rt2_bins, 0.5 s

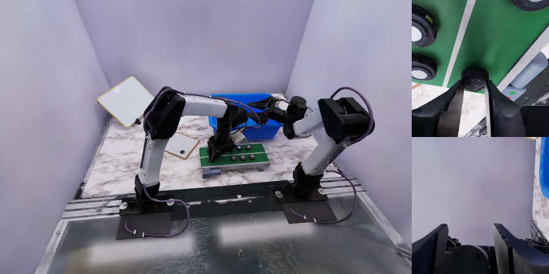R 301 -138 221, 57 82 7, -2 9 -100, 46. L 170 31 72, -1 2 -100, -93 -35 0, 22. Camera -386 112 710, 73 -6 -68, -8 -100 0

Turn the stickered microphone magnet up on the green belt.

0 128 128 128 128 129 128 124 128 128 128 127 130 128 137
